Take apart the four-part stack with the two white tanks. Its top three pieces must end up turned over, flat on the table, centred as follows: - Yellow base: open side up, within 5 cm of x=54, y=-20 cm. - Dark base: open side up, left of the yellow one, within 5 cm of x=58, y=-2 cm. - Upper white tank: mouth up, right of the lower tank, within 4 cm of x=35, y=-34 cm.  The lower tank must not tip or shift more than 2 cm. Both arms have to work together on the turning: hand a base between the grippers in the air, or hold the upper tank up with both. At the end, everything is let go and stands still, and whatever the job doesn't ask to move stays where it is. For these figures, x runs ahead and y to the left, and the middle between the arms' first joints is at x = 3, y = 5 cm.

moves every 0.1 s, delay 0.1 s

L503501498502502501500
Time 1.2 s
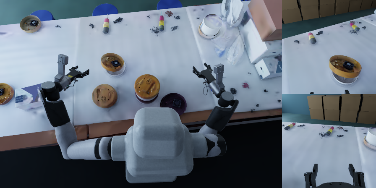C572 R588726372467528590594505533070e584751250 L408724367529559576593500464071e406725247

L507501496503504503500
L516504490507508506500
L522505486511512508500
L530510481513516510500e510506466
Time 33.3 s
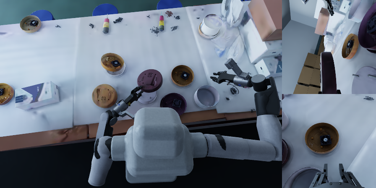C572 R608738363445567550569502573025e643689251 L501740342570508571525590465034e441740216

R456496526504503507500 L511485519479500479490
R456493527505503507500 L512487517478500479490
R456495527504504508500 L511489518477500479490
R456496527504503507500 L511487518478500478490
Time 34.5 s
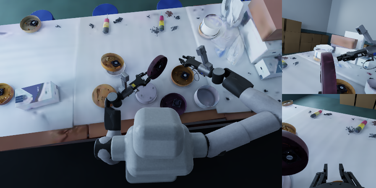C572 R561731389439542567577511563025e636666282 L512733361577508563562469428034e459750241

R482503496e500508503 L508498516475499480490
R482502496e501510502 L509497516476500479490e521500521
R486503496 L507497515479500481490e516499520
R487504496 L507500512481501485490
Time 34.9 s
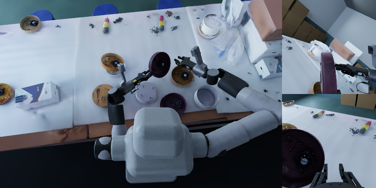C572 R554732388439542567577511563025e635667284 L515733367579507561547430447034e469751249

R490502497 L506498509487500488490
R493501498 L504496507493500492490
R498501499e501506499 L502498503496500496490e498500504
Re502506498 L501498501e495501502
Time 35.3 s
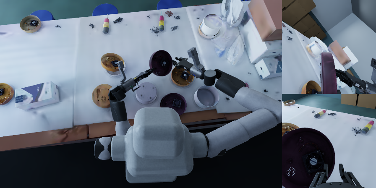C572 R551732387438542567576511564025e635668285 L516733370579505560538418458034e475750253

R501501500
L502498499
L502499499
L502499500
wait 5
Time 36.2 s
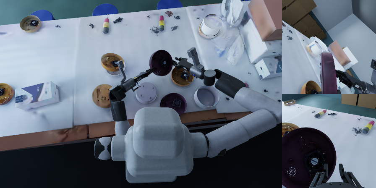C572 R551732387439542567577511563025e635669286 L516733370580505560538418457034e474750253

R499503504500500501500
R497505508500499502500
R492510513499498503500
R490513518499498503500
R488513517
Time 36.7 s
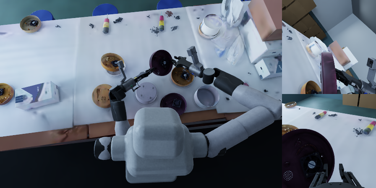C572 R549735392436540566575515564025e632669290 L516733370580505560538418457034e474750253

R487511514
R488507509
R492505507
R496502504500500500475
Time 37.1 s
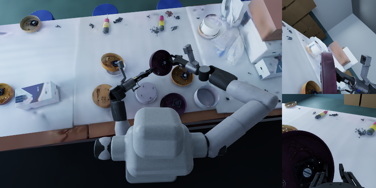C572 R545739397436541565575515565025e628670297 L516733370580505560538418457034e474750253

R498500501500500500475
R499499500500500500487e502504499
Re502504498
hold
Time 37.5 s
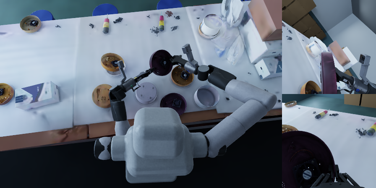C572 R545739397436541565575515565004e628671297 L516733370580505560538418457034e474750253

hold
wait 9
L498500499500500500514
L497499498500500500512
L490497493501500501519
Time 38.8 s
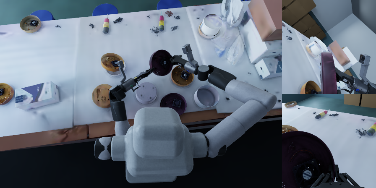C572 R545739397436541565575515564004e628671297 L515732370580505560538418457044e472750253

L486497488500500502510e477503490
R503498497500502495498 L486495490501498509506e474503492
R507497495500504490498 L491495492503497516500
R510490492501505485498 L501488497506497521500
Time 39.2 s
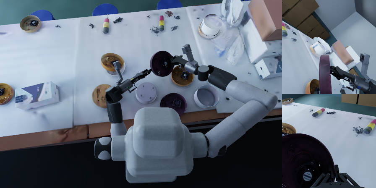C572 R547739396442546567578509562004e629669295 L510730366577513563549424457054e466751252

R514488490502507481498 L506488503507496527500
R514485489503508480498e507493488 L512486506508496528500e486498525
R514486488502508479498e505497492 L514488507508496528500e473497531
R512485489502507481498 L517498509507497529487
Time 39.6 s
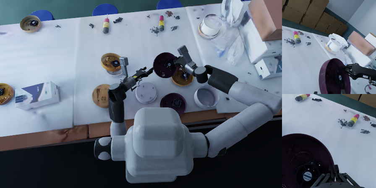C572 R556736392468559574584482551004e630665292 L511727369560537571578454458054e463750260

R510486490502506482498 L520504512508497529487
R506490493501504487498 L522508513507497527481
R501493495501502492498e499505503 L522510512506497526487e494487538
R500496498501501496498e502511501 L517508508504499519491
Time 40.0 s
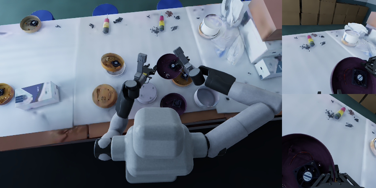C572 R560732390486561578582463544004e630663292 L517730375536551578592492462032e458747272

R497500498 L512505505503500512500
L506503503501499505500
L504501500
L502501499e496498504
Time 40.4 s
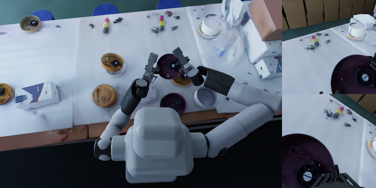C572 R560732389487561578582463544004e630665293 L520731377531552579593502463029e457745278

L501501500e495498503
L501501500
L501502500
L502502499
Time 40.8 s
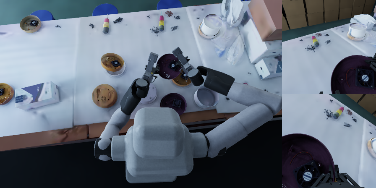C572 R560732389486561578582463544004e630665293 L520731377531552580593502463029e457745279

hold
hold
hold
hold
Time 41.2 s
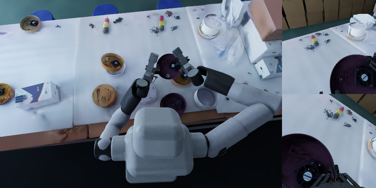C572 R560732389486561578582463544004e630665293 L520731376531553579593502462029e456744279

hold
L502503503
L503507506502500500500
L506512512503500500500e478492512
L508516515503500500500e477489515
L506514517
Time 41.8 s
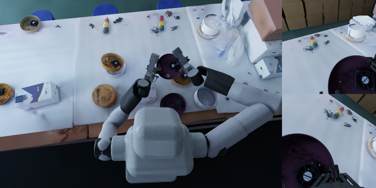C572 R560732389486561578582463544004e630665293 L523735381532549581593502463029e452743281

L506512516
L504507512
L503504508
L503501504500500500471e495495507
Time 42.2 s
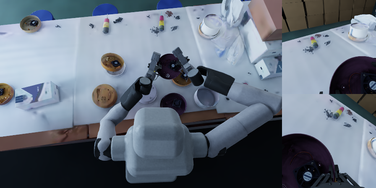C572 R560732389486561578582463544004e630665292 L525739386531549581593503463029e449740285

L501499502500500500471e494495506
L499498502501500501484
hold
hold
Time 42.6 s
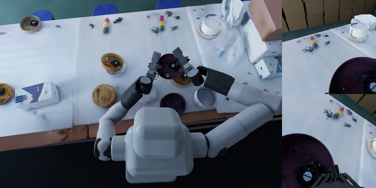C572 R560732389486561578582463544004e630665292 L525739386531549581593503463005e449739286

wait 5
R500500500500500500514
hold
hold
R500500500500500500493
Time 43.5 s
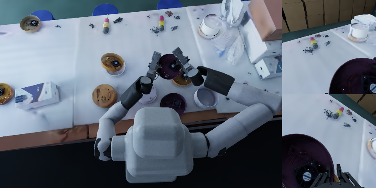C572 R560732389486561578582463544016e630665292 L525739386531549581593503463004e449739287

R500500500500500500491
R500500500500500500495
hold
hold
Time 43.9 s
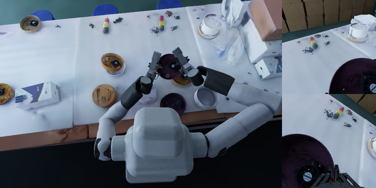C572 R559732389486561578582463544005e630665292 L525739386531549581593503463004e449739287

hold
hold
R501499500500500500517
R501498499500500500517
R502493492500500500518
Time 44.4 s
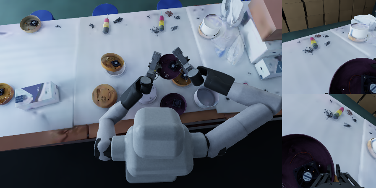C572 R560732389486561578582463544019e631666291 L525739386531549581593503463004e448739287

R502489485500500500509
R510485479499500503505e518511472 L498502501499501500497e493495505
R517482476499499505500e523517459 L497505502497501501497e492494507
R530484476499499510500 L491513509493501504497
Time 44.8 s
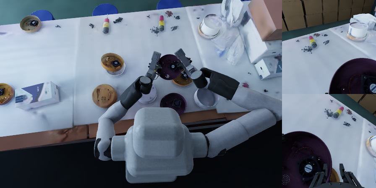C572 R564727382484562577582466545028e636669281 L525740386531551580592503462004e448738288

R538487477499498513500 L489521513488502506497
R545489481499499513500 L483527519484502507497
R544491482498500512500 L482530521482503507497e497475529
R533493488499501509500 L480531523482503508497e495468533
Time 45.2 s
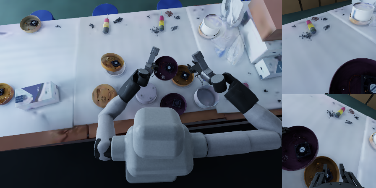C572 R579723373470561574585482550028e643679260 L520753391530572563590500457004e448732295

R522494494500501506500 L477531524483503510497
R509497497 L482534520487502507497
R504498500 L487536516490501505497
L492537509494501504497e497481513
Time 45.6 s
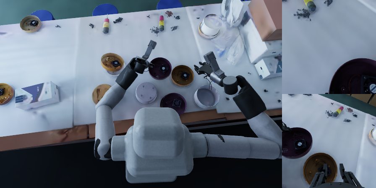C572 R584722372467559574586486549028e643684251 L512768398525586545588499453004e447722305

L496534506e496488508
L496527503
L496520502
L499511501
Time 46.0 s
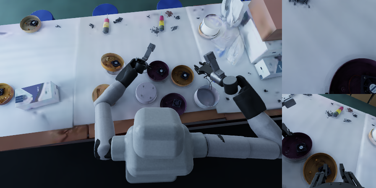C572 R584721372467559574586486549028e643684251 L511779400524587544588500453004e446718308

L500507499
L500507498e497495502
L499507497e497495502
L497506497
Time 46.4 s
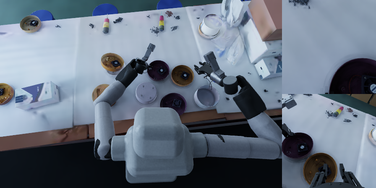C572 R584721372467559574586486549028e643684251 L512779401524586545588500453004e446717308

L497506497
L497506497
L497506497
L497506497
L497506497
L497506497
L497506497
L497506497
L497506497
L497506497
L498504498
L499503499
L499501499499500501514
L500499500499500501512
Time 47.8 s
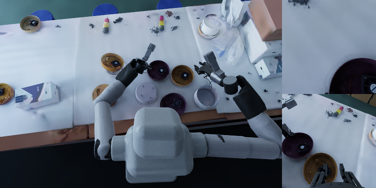C572 R584721372467559574586486549028e643684251 L512779400524586544588500453006e446716309

L498491497500500500519e492493502
L498482494501500499512e486492501
L489469492504500499507
L485460487504500498500
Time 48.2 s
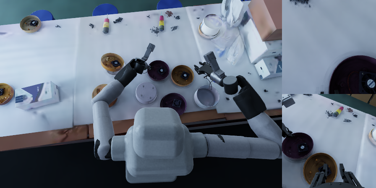C572 R584721372467559574586486549028e643684251 L509774397523586545588500453026e440715307

L480455486506500496500
L478453486509501495500e457490484
L474452486509500495500e454485483
L472451487509500496500
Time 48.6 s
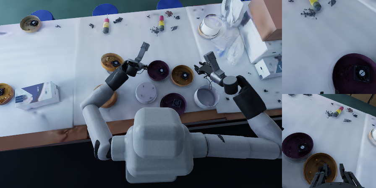C572 R584721372467559574586486549028e643684251 L500756391528580552588500453026e425713301

L475451489510500495500
L476454488509500495500
L483468490506500497500
L489478495504500498500e482484491
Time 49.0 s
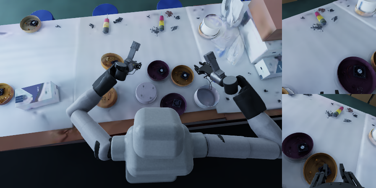C572 R584721372467559574586486549028e643684251 L491739386532572561588500453026e413708294

L496489497e490488496
L497493501
L502497500
L502497500
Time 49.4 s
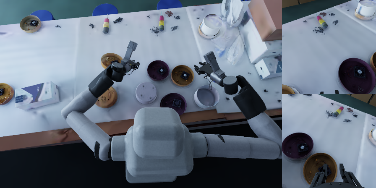C572 R584721372467559574586486549028e643684251 L490737385533571562588500453026e410705292

L502497500
L502497500
L501498500
hold
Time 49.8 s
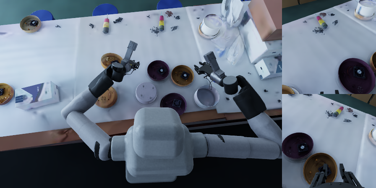C572 R584721372467559574586486549028e643684251 L490737385533571562588500453026e410705292

hold
hold
hold
hold
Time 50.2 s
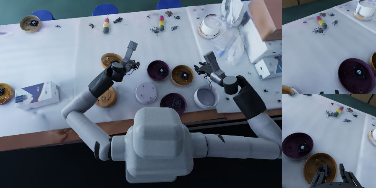C572 R584721372467559574586486549028e643684251 L490737385533571562588500453026e410705292

hold
hold
hold
hold
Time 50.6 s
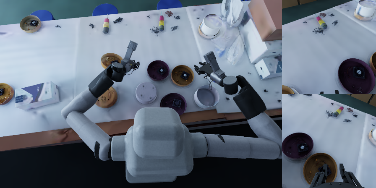C572 R584721372467559574586486549028e643684251 L490736385533571562588500453026e410705292

done
